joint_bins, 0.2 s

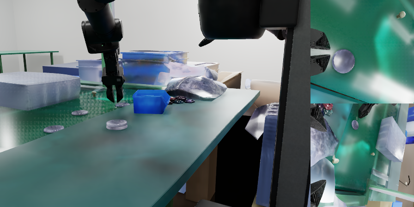R joints 32 -8 -60 -138 -2 42 77, 268 -455 227, 76 29 -58, 36 -93 1, 92. L joints -70 15 -103 -71 76 31 4, 498 -92 8, 29 -50 -82, -86 -50 0, 8. Camera -196 867 257, 45 -86 -22, -88 -47 0

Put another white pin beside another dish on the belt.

128 128 128 128 128 128 128 255 123 132 125 112 146 124 147 20
